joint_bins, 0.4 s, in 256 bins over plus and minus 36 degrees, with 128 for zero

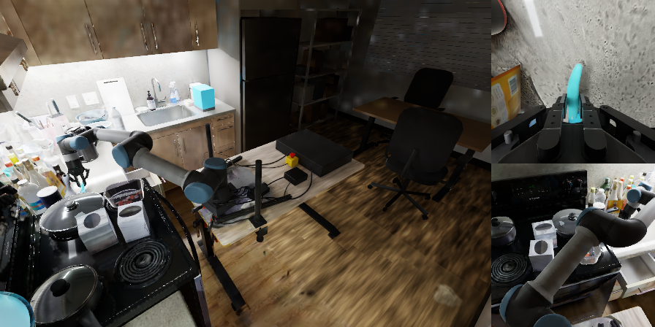R joints -246 -15 19 -79 -77 39, 516 -683 2, 10 33 -94, -96 28 0, 18. Camera 568 789 885, -58 -58 -56, -71 71 0

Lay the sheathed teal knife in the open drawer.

128 129 126 129 128 128 0
